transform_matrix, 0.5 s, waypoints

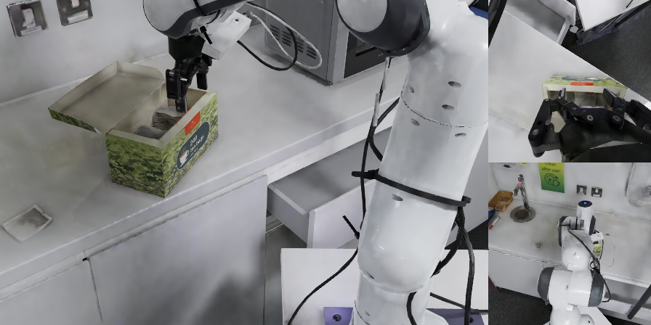R 402 349 166, 7 -3 -100, -92 38 -7, 87. Camera -651 217 784, 81 2 -59, 3 -100 0
matrix: -0.376 -0.924 0.068 0.402 -0.927 0.375 -0.025 0.349 -0.002 -0.073 -0.997 0.166; gripper: 0.087

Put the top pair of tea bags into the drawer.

matrix: -0.344 -0.939 -0.002 0.408 -0.939 0.344 -0.003 0.433 0.004 0.001 -1.000 0.165
